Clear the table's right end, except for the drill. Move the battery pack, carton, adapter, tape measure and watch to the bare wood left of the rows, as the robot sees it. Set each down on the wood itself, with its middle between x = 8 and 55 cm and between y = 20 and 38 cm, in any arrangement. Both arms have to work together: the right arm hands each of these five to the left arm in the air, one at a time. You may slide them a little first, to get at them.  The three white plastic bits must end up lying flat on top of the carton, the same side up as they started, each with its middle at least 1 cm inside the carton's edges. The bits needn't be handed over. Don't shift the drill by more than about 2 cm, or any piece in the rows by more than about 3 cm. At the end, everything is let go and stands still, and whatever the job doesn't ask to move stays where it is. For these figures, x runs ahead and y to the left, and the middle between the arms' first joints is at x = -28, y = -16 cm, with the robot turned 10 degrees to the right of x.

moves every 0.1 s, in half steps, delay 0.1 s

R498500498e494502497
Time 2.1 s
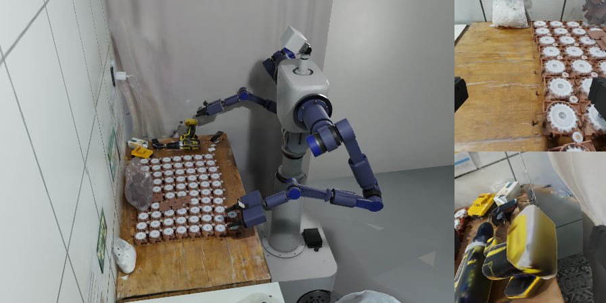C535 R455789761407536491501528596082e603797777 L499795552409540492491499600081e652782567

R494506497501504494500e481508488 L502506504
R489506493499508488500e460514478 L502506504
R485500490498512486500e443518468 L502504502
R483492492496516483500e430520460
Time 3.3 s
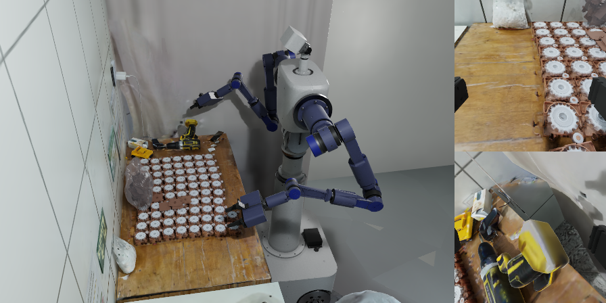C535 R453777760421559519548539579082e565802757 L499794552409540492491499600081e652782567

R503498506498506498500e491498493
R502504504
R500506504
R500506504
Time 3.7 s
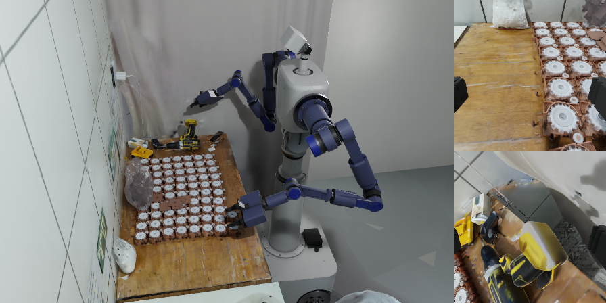C535 R454776761423560521551540576082e562802755 L499794552409540492491499600081e652782567

R502506504
R501506506
R500502504
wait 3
R501510512496508498500e497498492
R506532539487528489500e484494466
R517562566474552477500e467486436
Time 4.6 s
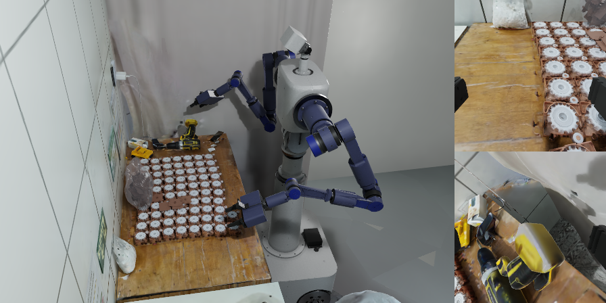C535 R454778764426562524557540572082e561801752 L499794552409540492491499600081e652782567

R538588573463570468500e453476412
R564602555458580459500e449466400
R584602519459582455500e445456397
R594590484461578453500e452450402
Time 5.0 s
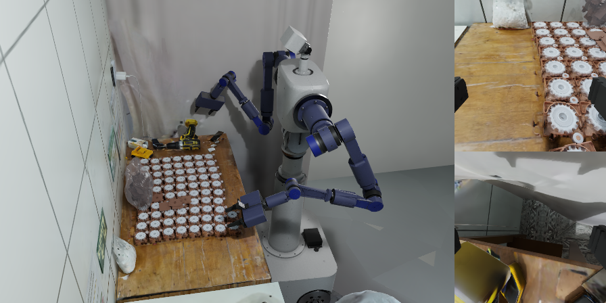C535 R465797777463586535593532519082e552796735 L499794552409540492491499600081e652782567

R595570458465568456500e459450413
R578548450474552465500e471456432
R544524465484528478500e484472460
R516506484493510491500e491490487
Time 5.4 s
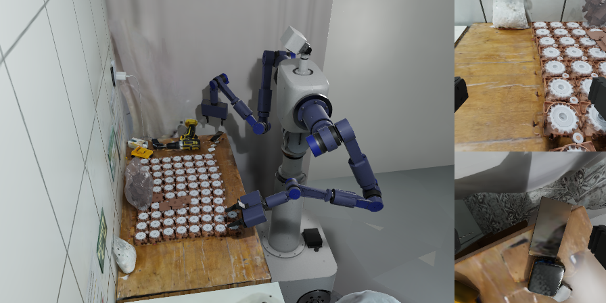C535 R482811770503598521596503471082e544787719 L499794552409540492491499600081e652782567

R502500496
hold
hold
hold
R505510494496510502476
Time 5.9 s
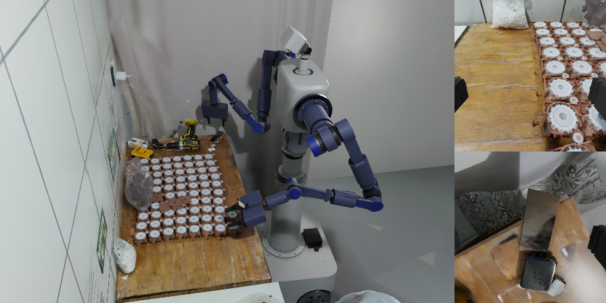C535 R484812768506598519595500468082e543786717 L499794552409540492491499600081e652782567

R509518491489518505476
R507512493492512503487
R504512498498506502500
R502516500498504502500
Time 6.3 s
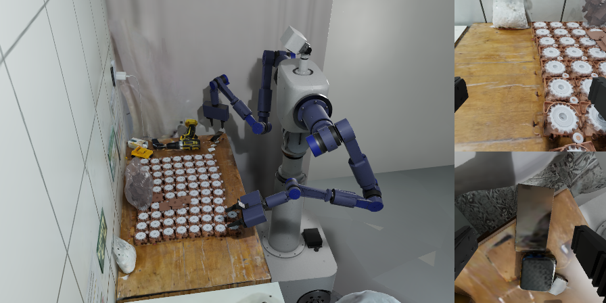C535 R485814768506599514592500460060e544785716 L499794552409540492491499600081e652782567

R504518500498504500500
R504516498498504500500
R502514498
R502512500498504502500
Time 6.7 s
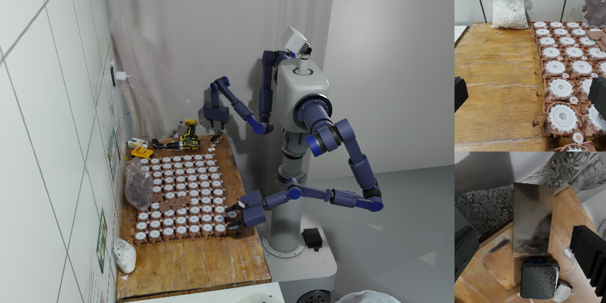C535 R485817768505599513590501457058e546785715 L499794552409540492491499600081e652782567

R502512500e509510513
R502512498e510512515
R502510500500502500500
R502508500
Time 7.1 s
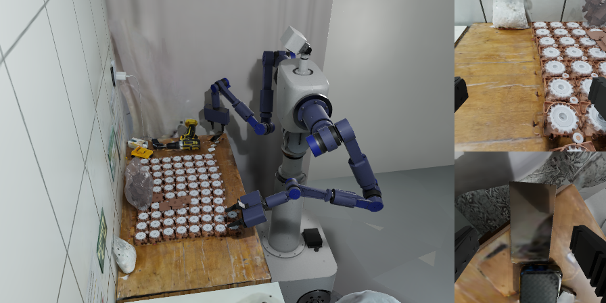C535 R486820767505599512589501455058e547787717 L499794552409540492491499600081e652782567

R502508500498502500500
R502508500
R500506500
R500506500e507510513
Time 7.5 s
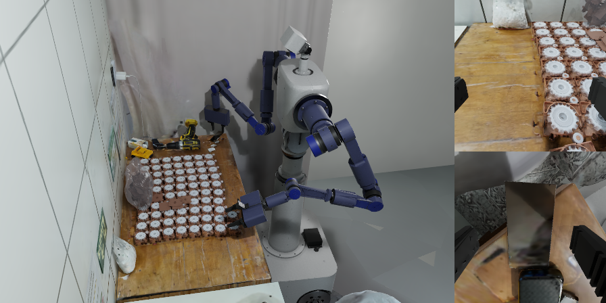C535 R486821767505599511589500454058e548787717 L499794552409540492491499600081e652782567

R502506498500502500500e509510513
R502506500498502500500
R500506500
R500506500500502502500
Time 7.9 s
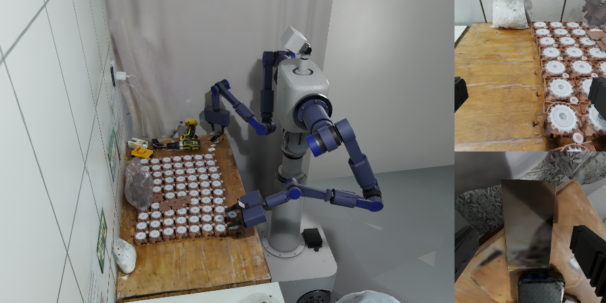C535 R486823767505599510588500453058e549788718 L499794552409540492491499600081e652782567

R502506500
R502506500
R502506500498502500500
R500504500
